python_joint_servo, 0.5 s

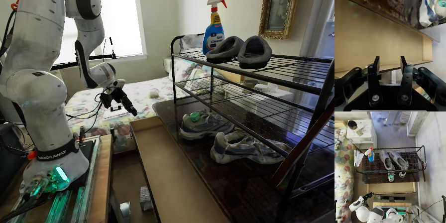R joints 43 29 27 -128 -57 101 98, 283 310 47, 49 -63 -60, 3 -68 74, 45. Camera 280 -556 444, 20 88 -44, 96 -26 -9
arm.servo_j([0.755, 0.503, 0.469, -2.237, -0.987, 1.766, 1.704])
arm.gripper.move(0.045)

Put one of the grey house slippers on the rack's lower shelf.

arm.servo_j([0.493, -0.046, 0.413, -2.514, -0.861, 2.153, 1.282])
arm.gripper.move(0.044)
